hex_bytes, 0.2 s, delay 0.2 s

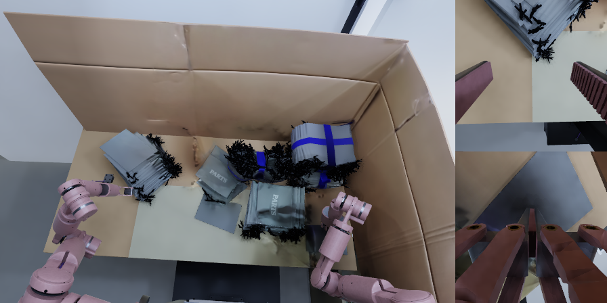R 443 1217 216, 19 97 -14, 68 -24 -69, 0. L -393 1035 336, 4 96 28, 100 -2 -7, 81. Camera 1264, 1 90 44, 100 -1 0

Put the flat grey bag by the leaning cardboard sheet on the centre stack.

7FD7EB861800800800FFF800800800800800800000
